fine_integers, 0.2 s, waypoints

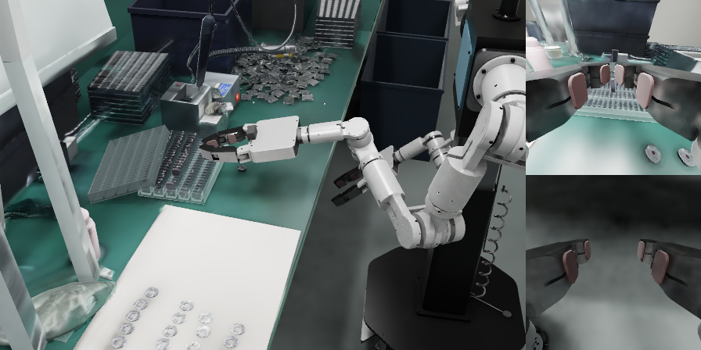R 410 -438 -418, 74 0 -67, 0 -100 0, 101. L 775 147 125, 97 5 -24, 6 -100 2, 20. Base. Camera 309 1676 1165, 15 -80 -58, -98 -19 0
40987,-43814,-41801,28680,76,12782,10100,77516,14670,12470,-24535,-884,-19271,2044,0,0,0

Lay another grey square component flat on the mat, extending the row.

40955,-43891,-41815,28661,142,12763,10100,75795,13832,12381,-24703,-1080,-19100,1975,1,1,2
